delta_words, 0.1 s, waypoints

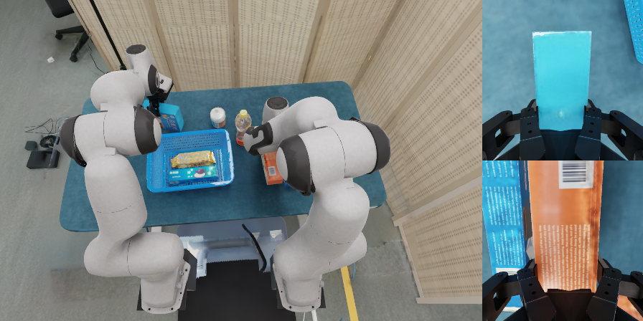R 123 1030 589, 1 100 1, -99 1 -12, 61. L -367 977 778, 0 100 -1, -23 -1 -97, 44. Camera 1100, 0 89 47, 100 0 0

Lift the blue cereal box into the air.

R left 3 down 34 away 5 tipnear 1 cw 1 tipleft 1 close 16 L right 2 up 58 near 1 tipaway 0 close 20
